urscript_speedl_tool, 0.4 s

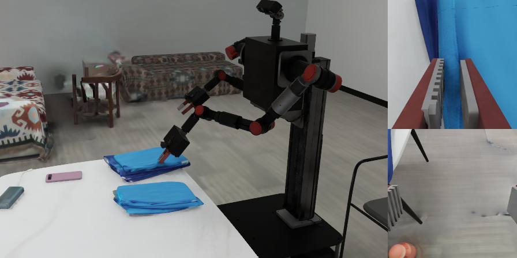R -66 716 2266, -75 61 -25, -32 -1 95, 70. L -150 815 1816, -61 79 -9, -32 -13 94, 10. Camera 888, 0 34 94, 100 0 0

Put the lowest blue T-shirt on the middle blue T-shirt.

speedl(in_tool([0.000, 0.000, 0.000, 0.00, 0.00, 0.00]), a=5) # right
rq_move(0) # right
speedl(in_tool([0.091, -0.189, -0.051, 0.04, 0.01, 0.23]), a=5) # left
rq_move(255) # left
